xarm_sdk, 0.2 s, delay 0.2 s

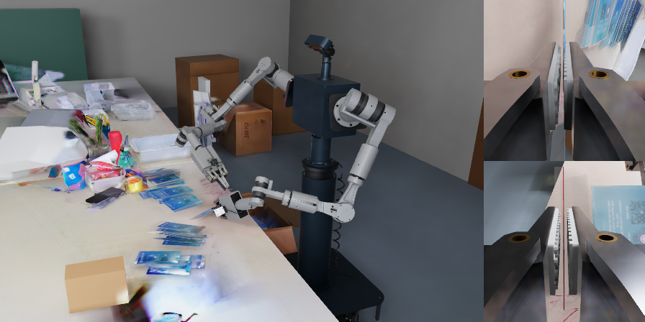R 410 32 100, -28 80 -53, 96 24 -15, 4. L 480 127 50, 18 -87 -45, 29 -39 87, 2. Camera 939 1676 838, -32 -88 -34, -94 34 0
right.set_servo_cartesian([410.3, 32.3, 100.5, -164.7, -56.4, 91.1])
right.set_gripper_position(44)
left.set_servo_cartesian([479.7, 127.5, 49.9, 117.3, 10.6, 16.9])
left.set_gripper_position(25)

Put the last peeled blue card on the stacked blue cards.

right.set_servo_cartesian([399.7, -41.2, 99.0, -171.3, -48.0, 92.5])
right.set_gripper_position(11)
left.set_servo_cartesian([492.1, 116.5, 89.8, 118.0, -18.8, 1.5])
left.set_gripper_position(0)
